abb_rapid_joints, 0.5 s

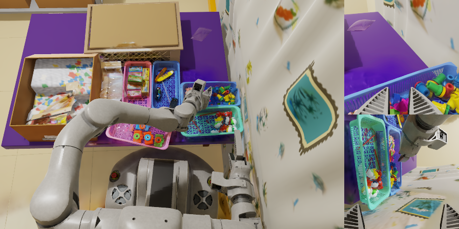R joints -141 17 15 -162 -82 20 22, 352 -266 187, 93 -1 -37, 37 1 93, 119. L joints -11 5 123 -79 -118 -14 42, 670 -171 56, 75 -32 -58, -36 -93 6, 30. Camera -40 -36 1231, 43 1 -90, 6 -100 2
T_ROB_R: MoveAbsJ [-141.0,16.7,14.9,-162.0,-82.3,20.4,21.9], vmax, fine, tool0;
T_ROB_R: g_MoveTo 119.2;
T_ROB_L: MoveAbsJ [-10.8,5.0,122.6,-78.9,-118.2,-13.6,42.3], vmax, fine, tool0;
T_ROB_L: g_MoveTo 29.6;

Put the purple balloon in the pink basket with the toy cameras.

T_ROB_R: g_MoveTo 119.0;
T_ROB_L: MoveAbsJ [-8.7,2.8,122.6,-74.1,-118.7,-12.9,40.7], vmax, fine, tool0;
T_ROB_L: g_MoveTo 30.9;
